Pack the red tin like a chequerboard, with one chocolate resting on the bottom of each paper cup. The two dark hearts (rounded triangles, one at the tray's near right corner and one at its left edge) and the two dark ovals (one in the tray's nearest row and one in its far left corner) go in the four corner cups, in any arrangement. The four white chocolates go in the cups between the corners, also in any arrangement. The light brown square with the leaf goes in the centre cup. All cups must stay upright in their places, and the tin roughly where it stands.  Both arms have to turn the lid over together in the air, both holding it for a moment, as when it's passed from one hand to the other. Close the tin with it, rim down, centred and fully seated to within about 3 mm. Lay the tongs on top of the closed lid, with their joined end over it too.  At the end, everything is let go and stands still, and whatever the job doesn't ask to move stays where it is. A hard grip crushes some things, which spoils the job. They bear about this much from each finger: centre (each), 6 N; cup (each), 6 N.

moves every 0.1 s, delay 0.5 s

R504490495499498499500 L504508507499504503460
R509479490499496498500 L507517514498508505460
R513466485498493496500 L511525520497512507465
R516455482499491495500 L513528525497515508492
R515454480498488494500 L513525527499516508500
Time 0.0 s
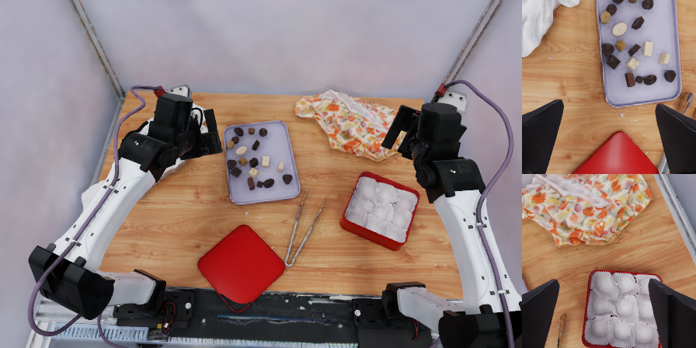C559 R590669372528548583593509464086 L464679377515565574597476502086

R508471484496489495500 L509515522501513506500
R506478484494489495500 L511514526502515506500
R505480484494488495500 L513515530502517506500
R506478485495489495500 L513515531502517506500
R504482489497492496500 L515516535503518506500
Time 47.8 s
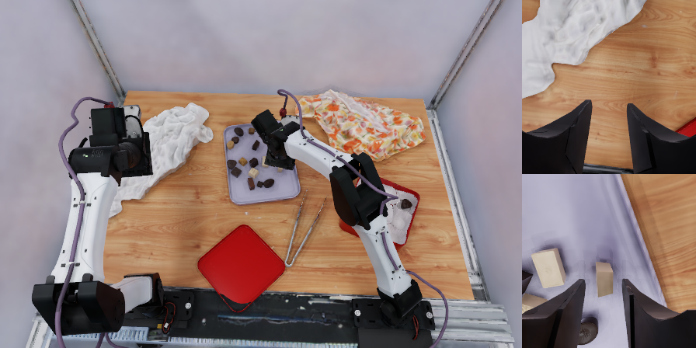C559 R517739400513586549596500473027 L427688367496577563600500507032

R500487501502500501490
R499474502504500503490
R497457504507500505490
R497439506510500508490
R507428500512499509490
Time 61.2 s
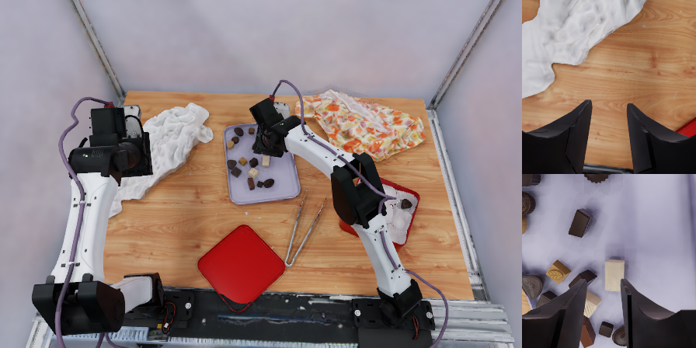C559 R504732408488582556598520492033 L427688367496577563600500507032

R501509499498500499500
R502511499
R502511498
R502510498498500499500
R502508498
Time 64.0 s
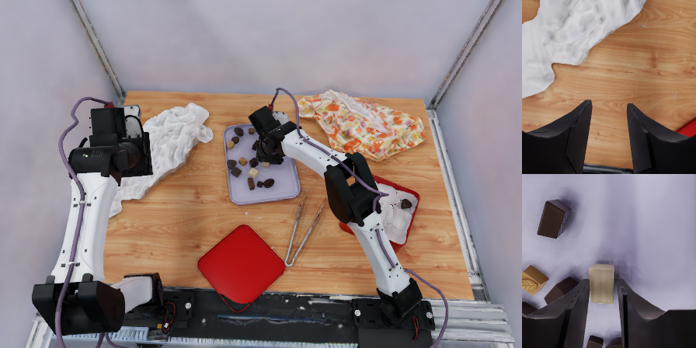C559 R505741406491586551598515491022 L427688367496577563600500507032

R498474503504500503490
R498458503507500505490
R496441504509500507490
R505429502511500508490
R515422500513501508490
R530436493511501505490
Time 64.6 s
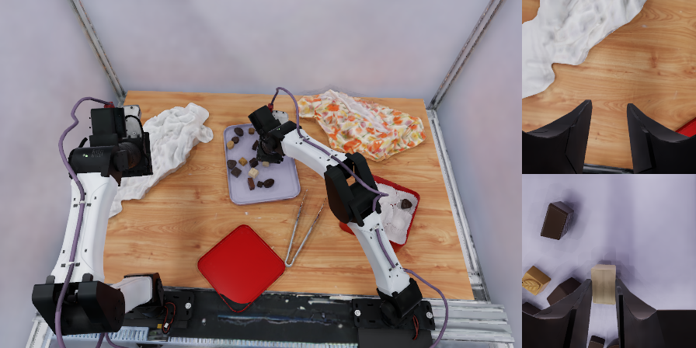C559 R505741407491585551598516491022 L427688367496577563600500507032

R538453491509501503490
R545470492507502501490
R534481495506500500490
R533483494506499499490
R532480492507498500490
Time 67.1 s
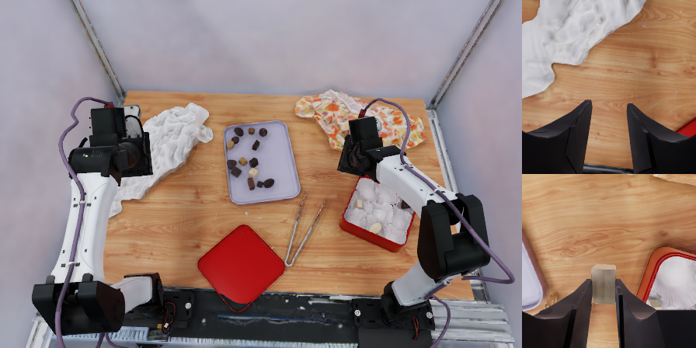C559 R565719386501577564597515480022 L427688367496577563600500507032

R537496485505496497490
R530495488505496497490
R528498490506496497490
R525503492506495497490
R526507491505495497490
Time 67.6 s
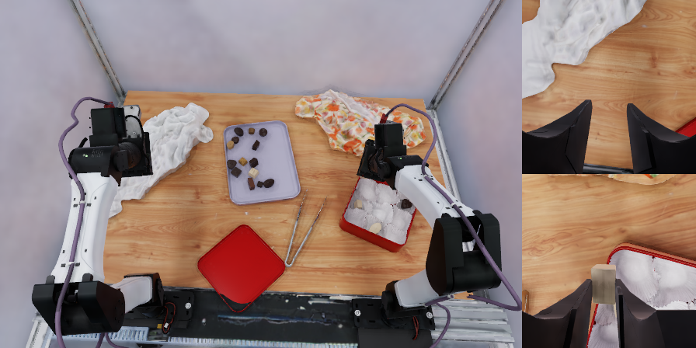C559 R577719380503577564597513479022 L427688367496577563600500507032

R526505492505496497490
R514498498506495497490
R505500502507494498490
R500503504506494498490
R501507503506495499490
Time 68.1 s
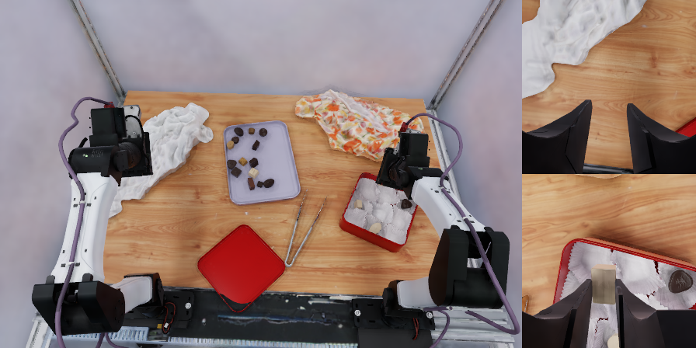C559 R592721374507576564596511476022 L427688367496577563600500507032

R501508503505496499490
R502508503504496499490
R501509503503496499490
R501511503503496499490
R501512502502497499490
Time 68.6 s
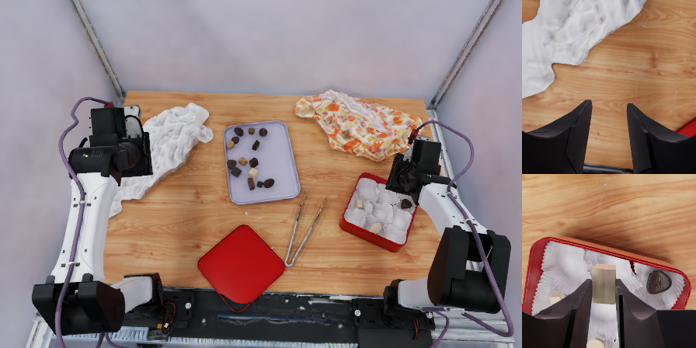C559 R596724373507575566597510478022 L427688367496577563600500507032

R500510501502497499490
R500506501503497499490
R500503501503497499490
R499502500503497499490
R499502500502497499490
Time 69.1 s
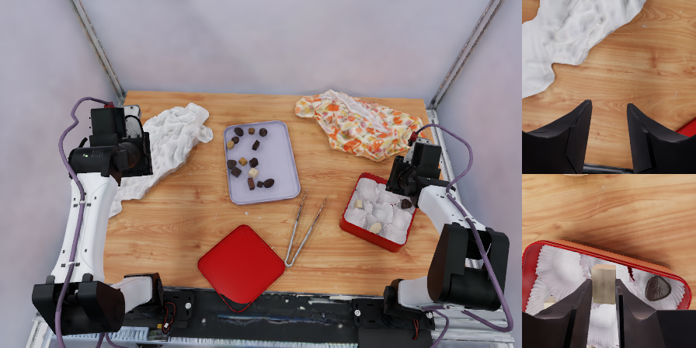C559 R597727374507574567597510478022 L427688367496577563600500507032

R499502500502497499490
R499502499501497499490
R499502498
R499502497
R499502497
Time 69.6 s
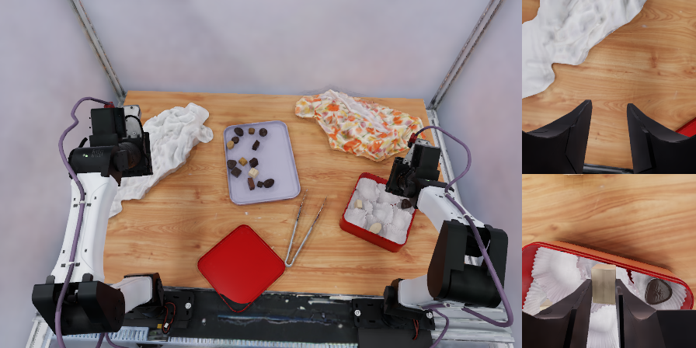C559 R597728374507573568597510478022 L427688367496577563600500507032

R499502496
R499502496
R499502496
R499502497
R499502497
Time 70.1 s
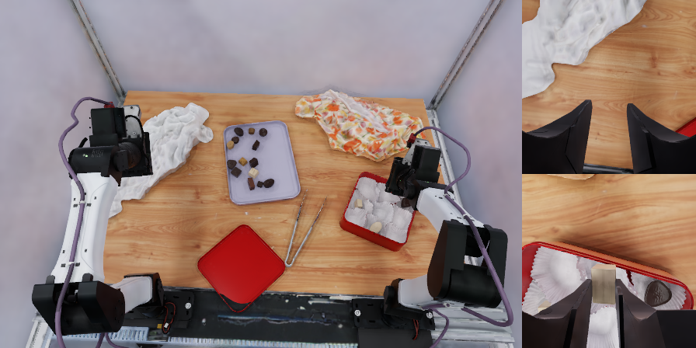C559 R597728375506572569598510481022 L427688367496577563600500507032

R499502497
R499502497
R499502497
R499502497
R499502497
R500502498
R500501498
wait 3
R501495506503500500490
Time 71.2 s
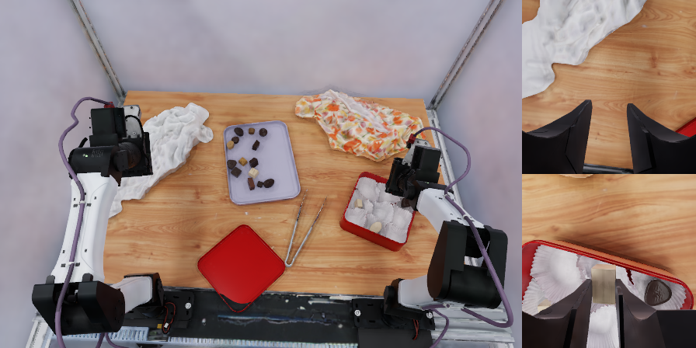C559 R597728375506572569598510481022 L427688367496577563600500507032

R502492510505500499490
R502492511505500499490
R502492511505500499490
R502492510505500499490
R502494508504500499490
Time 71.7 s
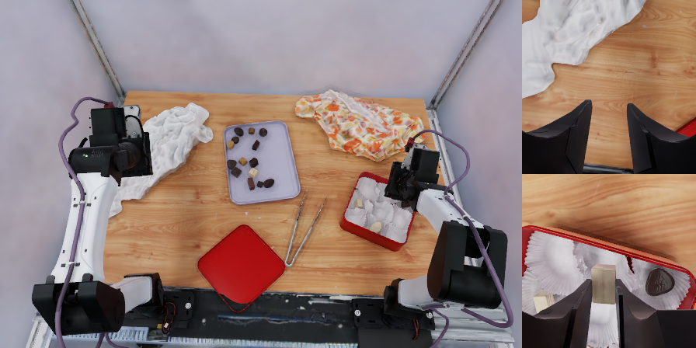C559 R596730372505576565598510481022 L427688367496577563600500507032

R501495506503500500490
R501497504
R500498502
R500498501
R500499501
hold
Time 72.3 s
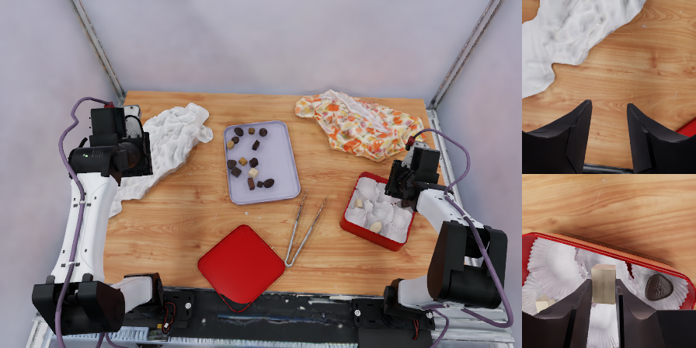C559 R597729374506573568598510481022 L427688367496577563600500507032

R500508499497500500490
R500514498495500501490
R500517497494500501490
R499518496494500501490
R499515496495500501490
R499514496495500500490
R499513497495500500490
R499513496496500500490
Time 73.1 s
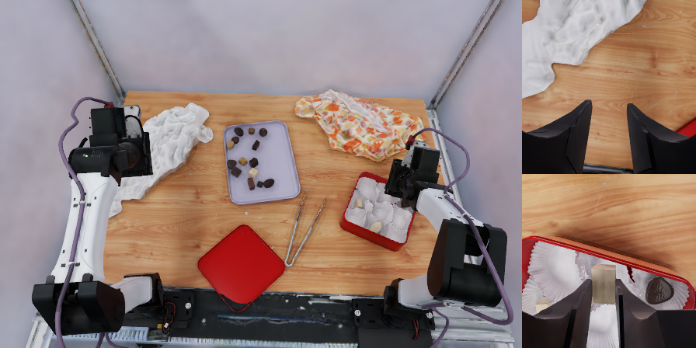C559 R597731374505575566598510481022 L427688367496577563600500507032

R499512497496500500490
R499510497496500500490
R499510497496500500490
R499509497496500500490
R499506497
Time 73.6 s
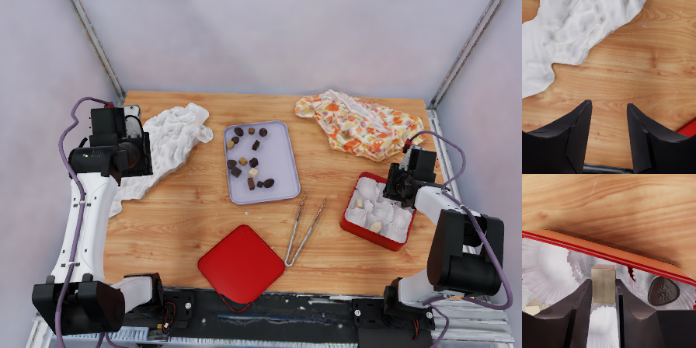C559 R596735373504578562598510480022 L427688367496577563600500507032

R499505498
R499504497
R499504497
R499504497
R499504497
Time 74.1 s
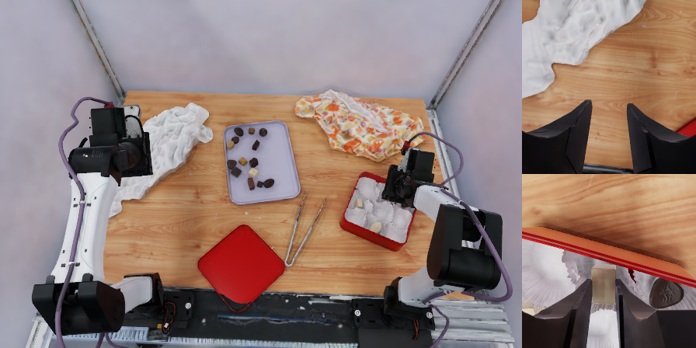C559 R596738372504580560598510480022 L427688367496577563600500507032

R500504497
R501503497
R501502498
R500501498
R500501498
R500501498
R501501498
hold
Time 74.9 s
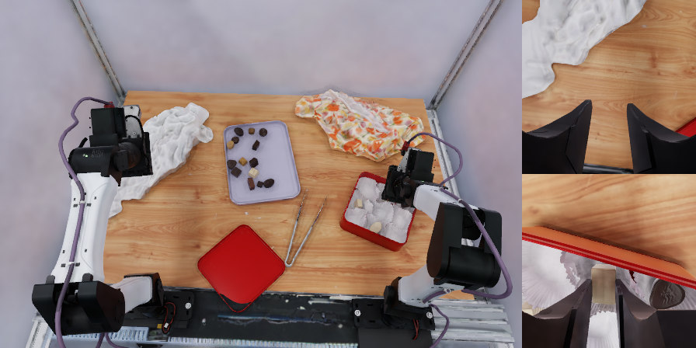C559 R596738372504580560597510480022 L427688367496577563600500507032

hold
hold
hold
R500500500501500500514
R500500500501500500506
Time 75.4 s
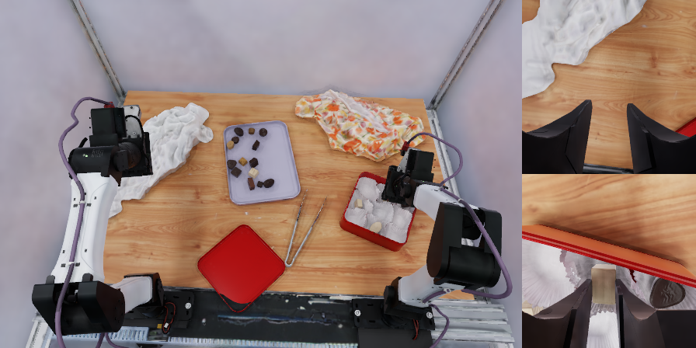C559 R596738372504581559597510480022 L427688367496577563600500507032

hold
hold
hold
hold
hold
R500485504506500499500
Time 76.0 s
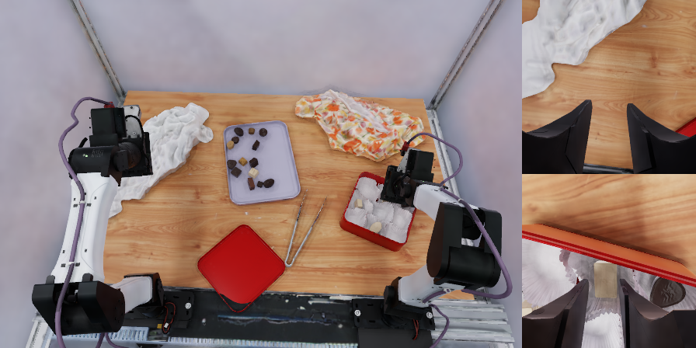C559 R596738372504581559597510480027 L427688367496577563600500507032

R501470507511500498500
R498448505512500498500
R495430503512500498500
R480445503507496499508
R466466506502493499508
R453491505497489499507
R463504500493492500500
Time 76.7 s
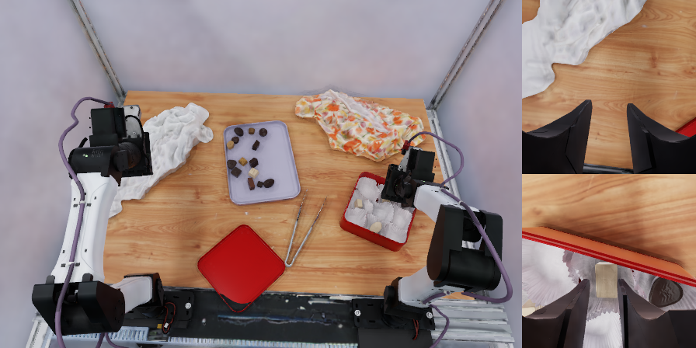C559 R597733373505577564598510481027 L427688367496577563600500507032

R467504503495493499494
R467502508497494499494
R458501511498491499495
R465501510498493499500
R466500511499493499500
